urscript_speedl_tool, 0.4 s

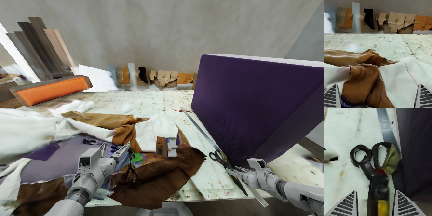R 456 653 267, -10 79 61, 99 0 15, 57. L -244 438 301, -3 35 94, 100 -1 3, 119. Base. Camera 711, 0 55 83, 100 0 0

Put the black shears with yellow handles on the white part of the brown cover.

speedl(in_tool([0.005, 0.011, 0.059, -0.02, 0.00, 0.04]), a=5) # right
rq_move(135) # right
speedl(in_tool([0.000, 0.000, 0.000, 0.00, 0.00, 0.00]), a=5) # left
rq_move(2) # left
set_base([0.000, 0.000, 0.000])
